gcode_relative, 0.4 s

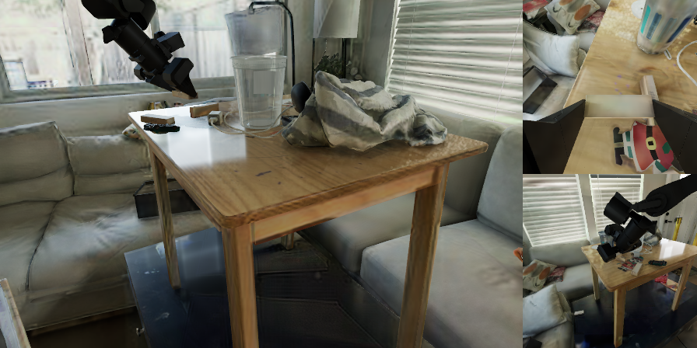R 523 294 54, 67 0 -74, 1 -100 1, 72. Camera 108 -440 182, 62 68 -39, 74 -68 -1

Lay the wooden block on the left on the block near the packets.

G91 G1 X-54.7 Y-24.0 Z1.4 A0.2 B-0.1 C2.4 S31.8
